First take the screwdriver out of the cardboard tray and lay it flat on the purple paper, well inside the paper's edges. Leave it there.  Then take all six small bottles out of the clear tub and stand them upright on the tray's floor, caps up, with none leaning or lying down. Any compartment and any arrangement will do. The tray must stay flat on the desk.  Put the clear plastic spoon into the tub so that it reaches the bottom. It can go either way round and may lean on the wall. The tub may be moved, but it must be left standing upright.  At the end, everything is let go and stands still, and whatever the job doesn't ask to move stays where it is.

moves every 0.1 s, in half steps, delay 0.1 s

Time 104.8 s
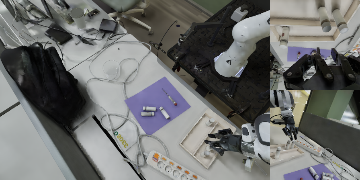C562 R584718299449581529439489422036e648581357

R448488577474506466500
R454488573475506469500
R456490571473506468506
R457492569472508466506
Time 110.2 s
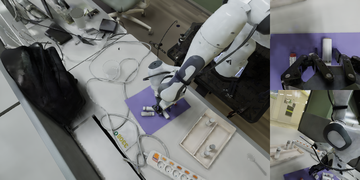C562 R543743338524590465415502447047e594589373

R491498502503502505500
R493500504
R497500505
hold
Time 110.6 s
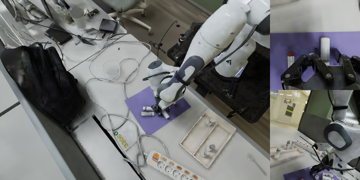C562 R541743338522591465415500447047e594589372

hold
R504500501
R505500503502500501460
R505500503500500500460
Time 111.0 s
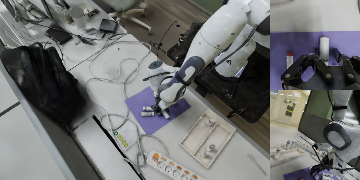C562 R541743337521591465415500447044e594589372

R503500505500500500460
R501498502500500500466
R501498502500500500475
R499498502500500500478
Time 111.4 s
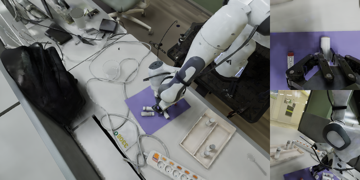C562 R542743338522591465415500448022e595589372

R499498502500500500478
R499498502500500500478
R501498502
R501498502
R502498501
R502498501
R502482501
R502466501
R502432499
R503402497
R507414496
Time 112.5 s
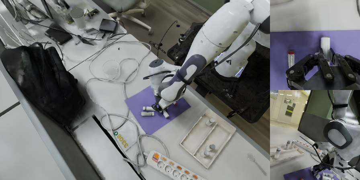C562 R540739339519592466415499448022e597586373

R514436495
R517464498500498494490
R518486501502498494490
R511496499502498494490
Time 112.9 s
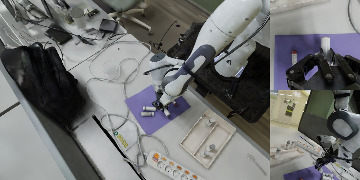C562 R541731338520591465415499448022e601582376

R505498497
hold
R495498497
R493498496
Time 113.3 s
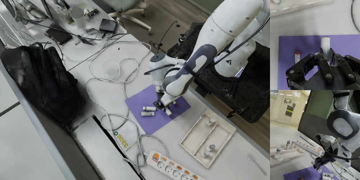C562 R543731338522591466415501447022e602581377

R493498496
R493498496
R495500497
R496500499
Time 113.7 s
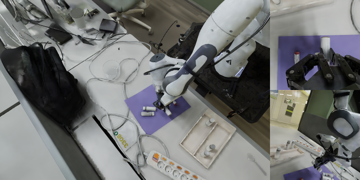C562 R542730338522591465415500447022e602581377

hold
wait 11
R520486489514498510490
R539468477525496521490
R557450465535494530490
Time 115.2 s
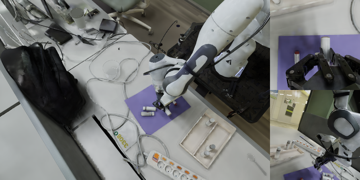C562 R542730338520593470415501447022e605580376

R576434456540494537490
R584424456539494539490
R586420465537494541490
R585426469533496540490
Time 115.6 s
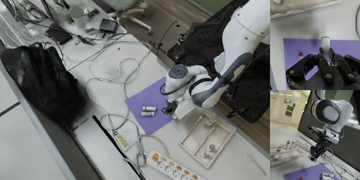C562 R551723330505600495418501442022e617575375

R583432468531496537490
R586444463530496537490
R589452460531496533490
R592462456533494532490
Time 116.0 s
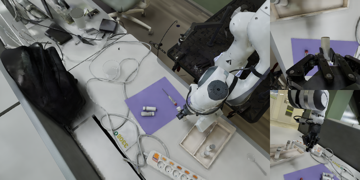C562 R562714325485598515420497440022e627570378

R591470452533494532490
R562478461523496523490
R561486456523494523490
R562494454528494526490
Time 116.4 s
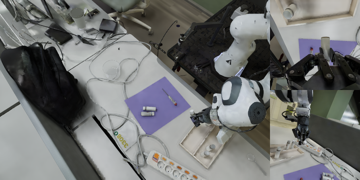C562 R574710321471591529422496438022e633570377

R552500460523494521490
R563506449527492524490
R568510446531492525490
R556510453525492521490
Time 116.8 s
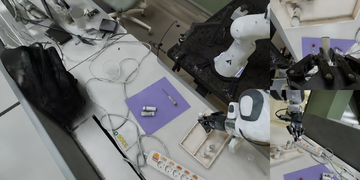C562 R582709316461582541423495436022e638573370

R564512445529492524490
R571512444533492525490
R558512451528494520490
R570514446529492522490
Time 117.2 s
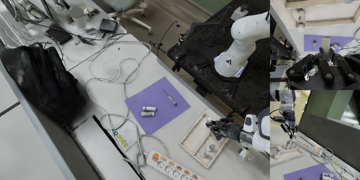C562 R591709311449570551426495433022e645579360

R576516446531494523490e583584414
R568516454526496517490e575574429
R575534452528496518490
R577550452532496519490
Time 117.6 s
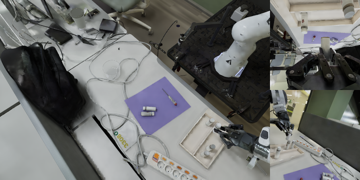C562 R599709305440555557429496430022e654588351

R562550463525498515490
R549576470520500510490
R536594481515500504490e555608442
R526582488512502501490e546588458
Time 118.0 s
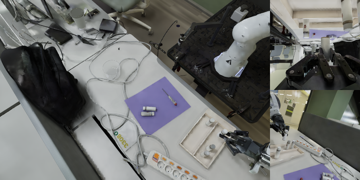C562 R604716301434543562431497428022e661600342

R523580492510502501490
R521572491509500498490
R523568492507500496490
R523560492505500495490
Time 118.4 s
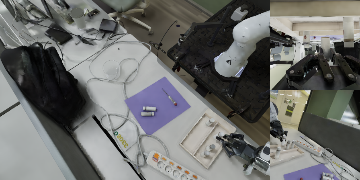C562 R603725301433538563431497428022e665610337

R524546494504500493490e534548490
R524540494504502493490e535542495
R525538492502500492490
R525538492503498490490
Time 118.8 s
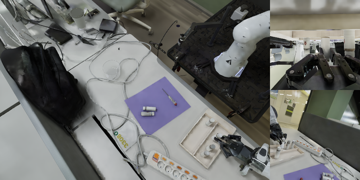C562 R604730301433536565430496429022e667616335

R522534494503498490490
R522534494501500490490
R520534493501500490490
R520534493501500488490e527526501
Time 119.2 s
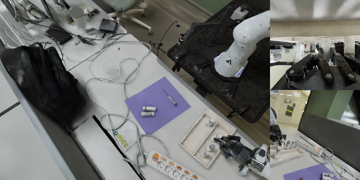C562 R604732301432535565430496429022e669619334

R520536493501498488490e529528501
R520532493501498490490
R521530491501496490490
R520526493499498489490
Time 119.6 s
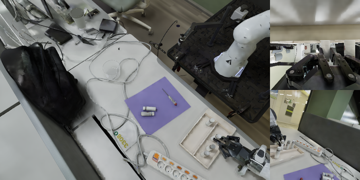C562 R604734301433535565430496429022e670621334

R520524493499498487490
R519522493499498487490
R520522493499498487490
R516516494501498490490
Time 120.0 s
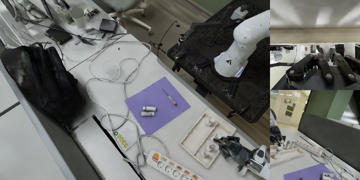C562 R605735301433537565430498429022e671622334

R511512497500498494490
R505506497
R502506499
R502506501
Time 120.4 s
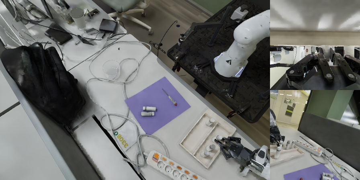C562 R606736300434538565430500428022e672622335

R502506501
R502506501
R502506501
R500504500
R499502502
R499502502500500500514
R499500502500500500514
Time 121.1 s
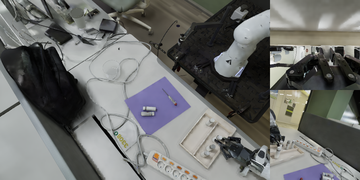C562 R606736300434538565430500428022e672622335

R499502502500500500514
R499496504501500502507
R516478488e515506504
R537462469e521508506
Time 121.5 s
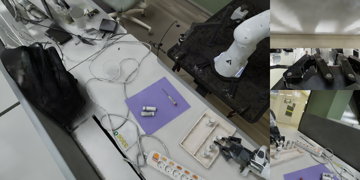C562 R607738299434540564430500428037e673622335

R535460468
R533422469506496500500
R523390477509494496500
R477378500513488489500
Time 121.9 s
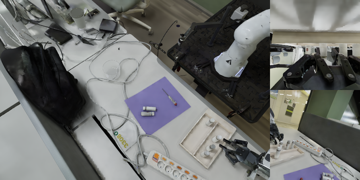C562 R612732294433541562433501426037e674620336

R438376523515484483500
R408402544515484483500e473392538
R396434557513484483500e470404535
R398460564512482485500
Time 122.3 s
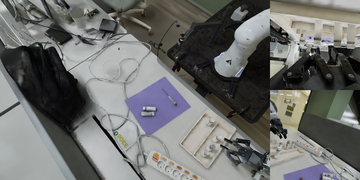C562 R602720294432543560438510422037e673612339

R428474553511484490500
R433480550509484490500
R430482546509484488500
R417480546510482486500
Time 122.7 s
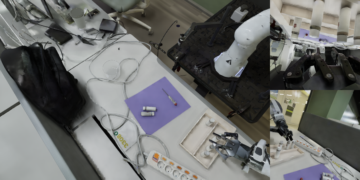C562 R591720300431545557444516419037e670606341

R432478540507488487500
R429480541507486487500
R427482543508484486500
R417484546510482484500
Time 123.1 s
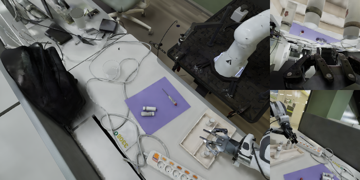C562 R580720304430547554450522416037e666603341

R435484541508486486500
R433486540508486486500
R430488539508484484500e463464515
R420490543511482482500e460466512
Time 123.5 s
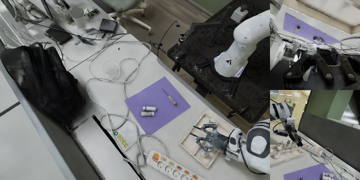C562 R569721308430550551457528414037e662601341

R436488539510486486500
R433492540510484486500
R432494540508482484500
R420496543509480482500
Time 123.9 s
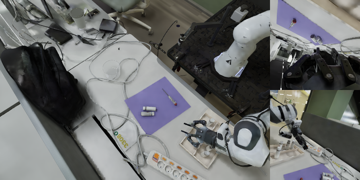C562 R558722312429552548466533412037e658600341

R438492537508486486500
R436494539508486484500
R434496538508484484500
R425500540511482482500e451486504
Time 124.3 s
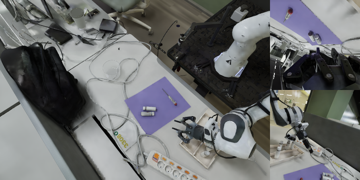C562 R547723316430556545474538411037e652599340

R440498538510486486500e461486506
R436500539510486486500
R430506537510484486500
R424510538512482487500
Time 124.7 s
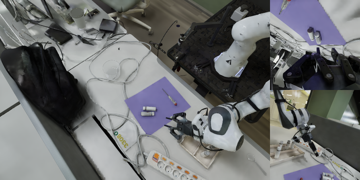C562 R537724320432560542483542411037e646599340

R433508536511484490500
R437508533511486490500
R446508525510488492500
R451506520510488494500
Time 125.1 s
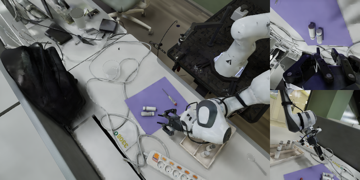C562 R528726325434563540490545411037e639600339

R455506515507488496500
R460504512507490496500
R466504512507490498500
R468502510507492498500e483510495
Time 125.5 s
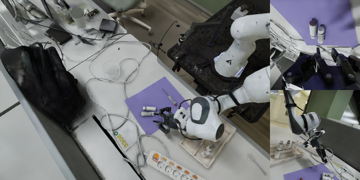C562 R523727327434565539494547412037e636601339

R471502509507492498500
R470502511507492498500
R470502511507494498500
R477500510506494500500
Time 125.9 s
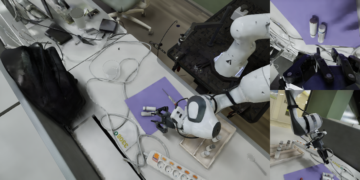C562 R521728328434565538497548412037e634602338

R481498509506496500500
R486498507506496500500
R488498505504496499500
R488498505
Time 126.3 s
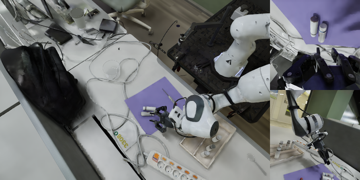C562 R520728328434565537498548412036e633603338

R490498506
R490498506
R493498504
R498500501
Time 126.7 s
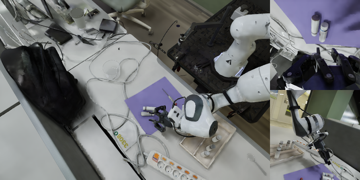C562 R518728329434565538499550413036e632603338

hold
R505502497
R505502497
hold
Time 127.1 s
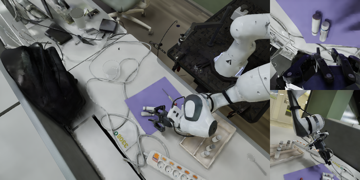C562 R518728329434565538500550413036e632603338

hold
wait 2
R506524516499500502500
R515548531
R521574545499498502500
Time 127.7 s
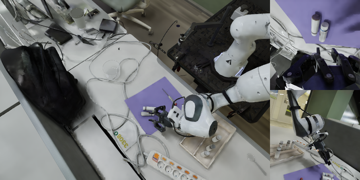C562 R519729329434565537500550413036e632604337

R518564540
R509544529
R500520515e520534480
R494508507e514526485
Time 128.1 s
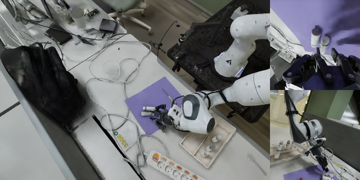C562 R521738335434565537501550414036e632609334

R488504505
R484504506
R482506506
R480508505
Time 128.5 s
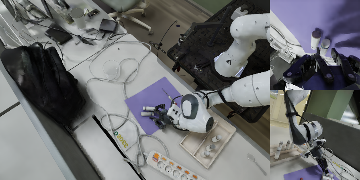C562 R520739336434565537502551414036e632611333

R478510505
R478510505
R480508505
R482508504
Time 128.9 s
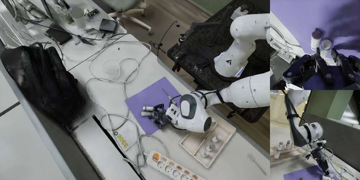C562 R518741337433565537502551414036e631613333

R485506502
R487504501
R489504501
R491504502
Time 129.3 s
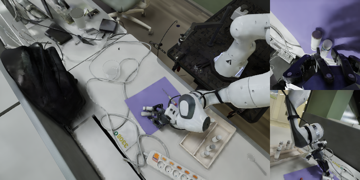C562 R517741337433565537502551414036e631614332

R491504502
R494504500
R496504501
R498504499501500502464
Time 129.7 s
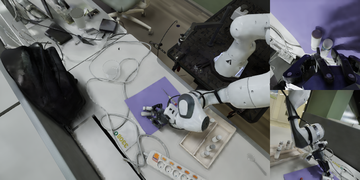C562 R516741337433565537500550413036e631615332

R500504500501498502464
R502502501501498502467
R502498501501500502476
R504498501500500500478
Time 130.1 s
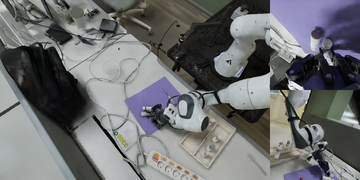C562 R516742337432564537501550414022e631616331

R504498501500500500478
R504498501498500499478
R504498501
R504498501
R504498501
R504498501
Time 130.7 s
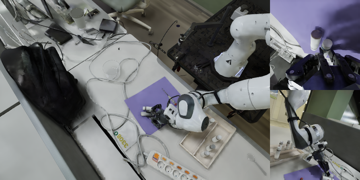C562 R516742337432564536501550413022e632617331

R504484493
R504472485
R504438485
R505406489
